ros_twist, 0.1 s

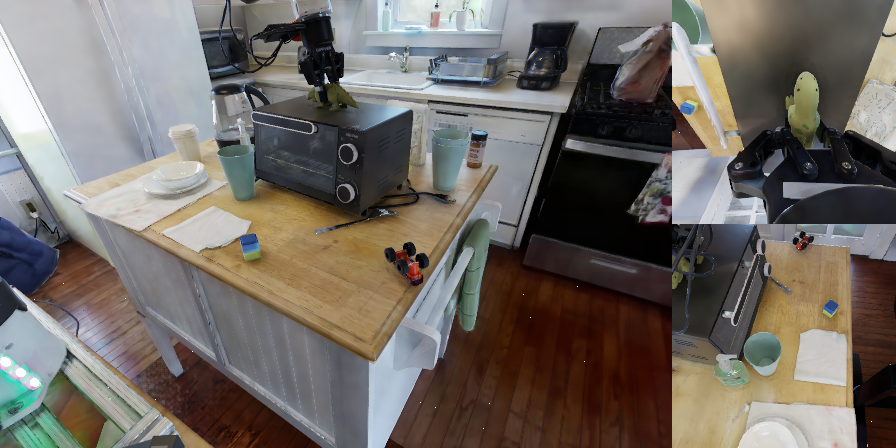R 744 -76 234, -3 -22 -98, 99 -14 0, 41. Camera 12 -551 413, 71 46 -54, 52 -85 -4

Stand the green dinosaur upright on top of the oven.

twist: {linear: {x: 0.000, y: -0.001, z: -0.005}, angular: {x: 0.00, y: 0.00, z: 0.00}}
gripper: {position: 0.066}
